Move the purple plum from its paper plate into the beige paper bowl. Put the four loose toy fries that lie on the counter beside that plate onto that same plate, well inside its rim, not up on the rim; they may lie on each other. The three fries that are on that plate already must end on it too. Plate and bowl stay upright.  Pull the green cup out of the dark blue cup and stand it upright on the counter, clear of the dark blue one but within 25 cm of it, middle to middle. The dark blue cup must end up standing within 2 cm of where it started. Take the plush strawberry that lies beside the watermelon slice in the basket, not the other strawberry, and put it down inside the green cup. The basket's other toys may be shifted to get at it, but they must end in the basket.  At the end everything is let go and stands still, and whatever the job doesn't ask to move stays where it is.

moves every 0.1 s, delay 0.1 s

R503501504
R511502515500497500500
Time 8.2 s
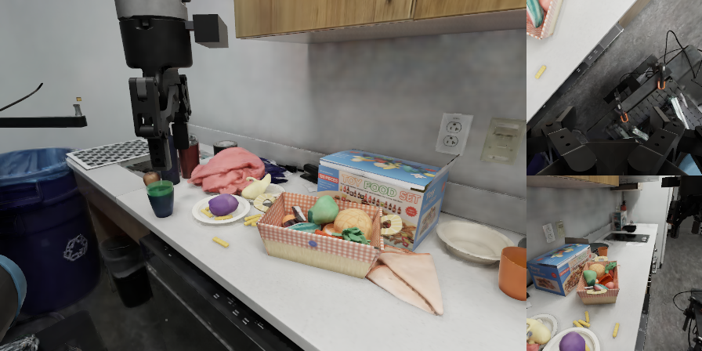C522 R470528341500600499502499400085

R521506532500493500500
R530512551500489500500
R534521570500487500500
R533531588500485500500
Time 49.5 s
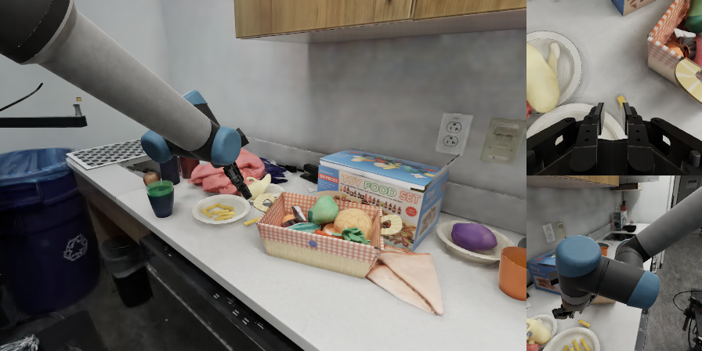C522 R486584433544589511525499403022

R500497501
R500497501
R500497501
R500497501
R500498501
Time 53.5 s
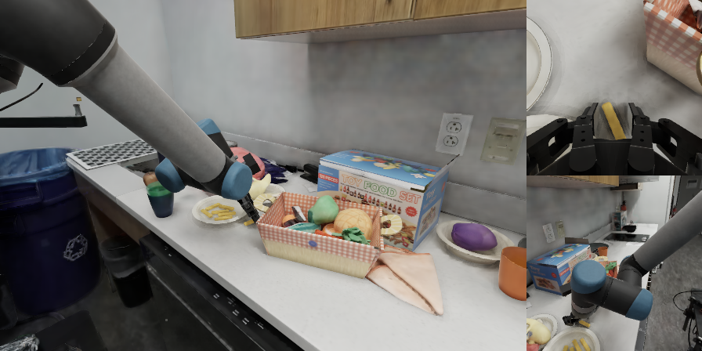C522 R493602429543590511525500403034

R500500500500500500466
R500500500500500500481
R500500500500500500489
R500500500500500500489
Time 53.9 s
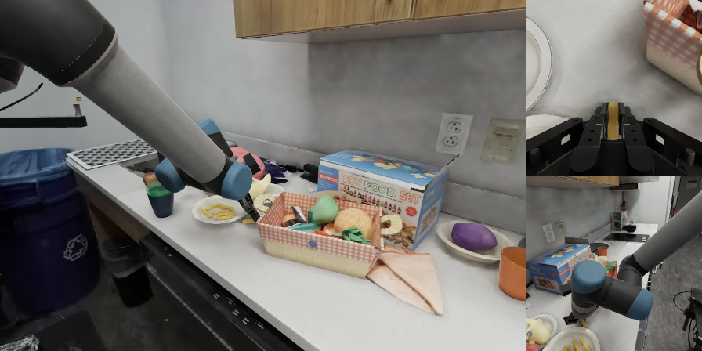C522 R493602429543590511525500403011

R499486501500500500489
R498472501
R485458508
R473455515
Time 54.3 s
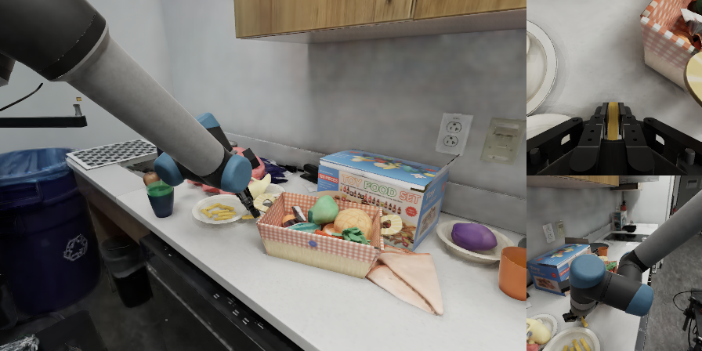C522 R492596429542590511525500403011

R477468514
R490483507
R501496502
R501496502
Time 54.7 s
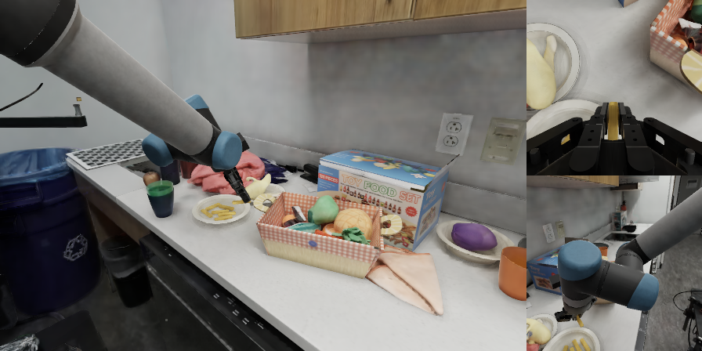C522 R486588433542590511525500403011

R501496501
R500496501
R500497501
hold
hold
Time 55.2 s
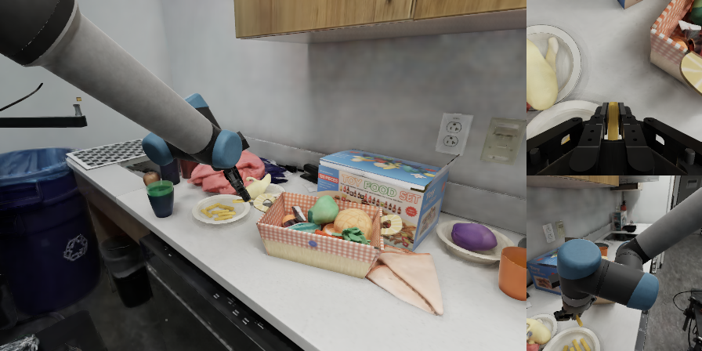C522 R486587433542590511525500403011

hold
R479511514
R437533537
R418543545
R443530529
R482510509
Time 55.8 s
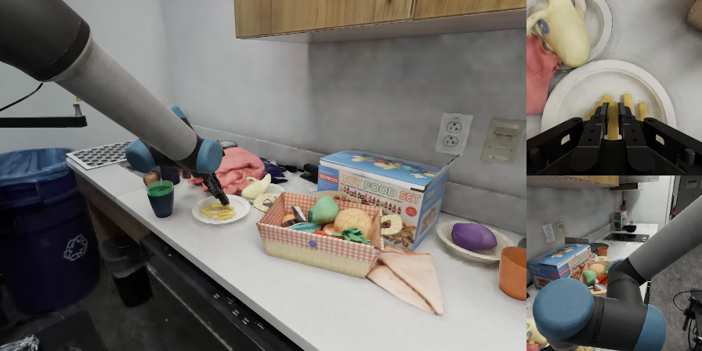C522 R464597445543590511525500403011

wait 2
R500503499
R500503499
R500502500
hold
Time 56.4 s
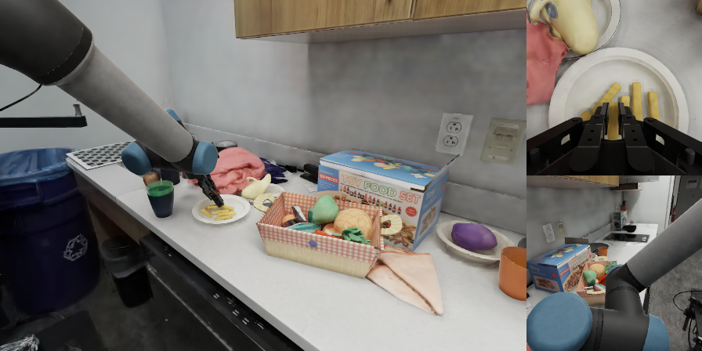C522 R464598445543590511525500403011

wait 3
R500501499500500500515
R500500499500500500515
R500500500500500500515
R500499500500500500507
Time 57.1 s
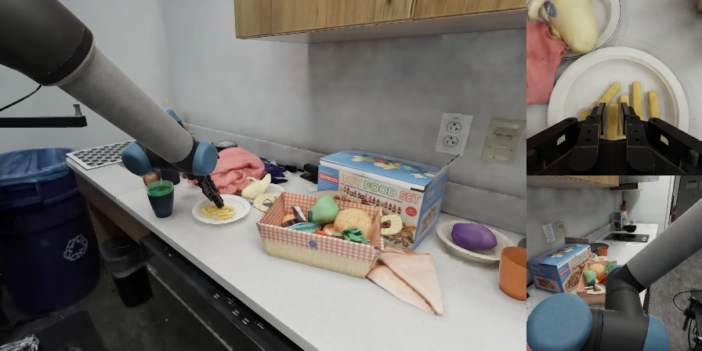C522 R464598445543590511525500403022

R500479500500500503500
R499459500500500506500
R499442501502499512500
R499441501503499516500
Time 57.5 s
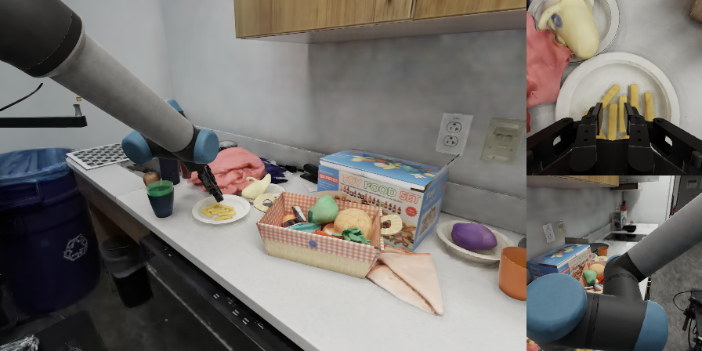C522 R464590444538592511525501403026

R500460501502499512500
R500480501501500505500
R500497500
R500498500
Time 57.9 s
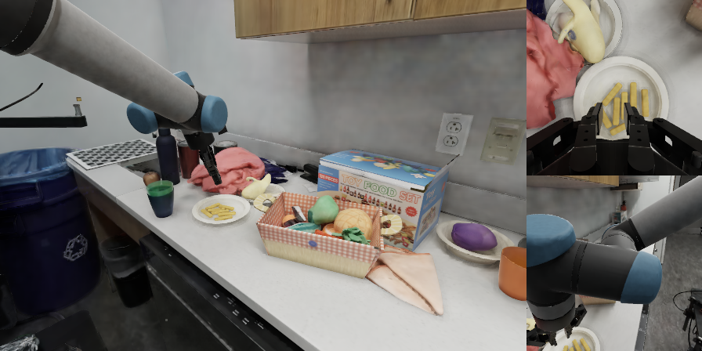C522 R464578445526596512525506403026

R500498500
R500497501
R500498500
hold
hold
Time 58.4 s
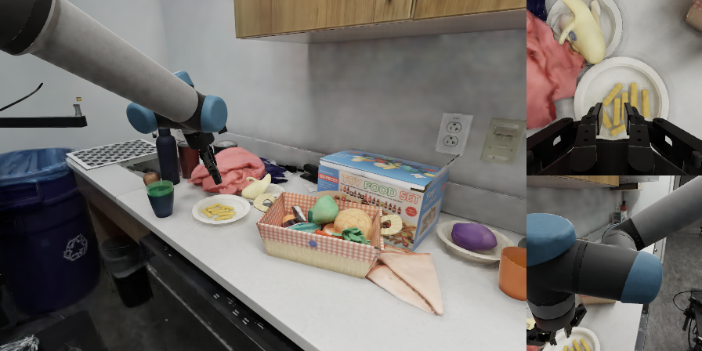C522 R464578445526596513525506403026

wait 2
R474499495501499505500
R418497479503498518500
R367494460504497529500
R399495468503498522500
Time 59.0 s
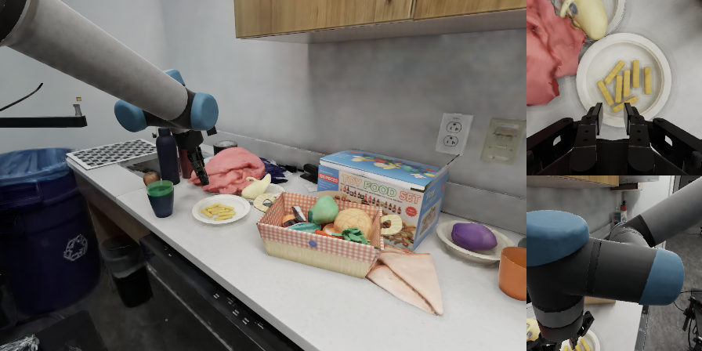C522 R447577440514598515525511404026

R430496475501499515500
R475499490500500506500
R480500491500500505500
hold
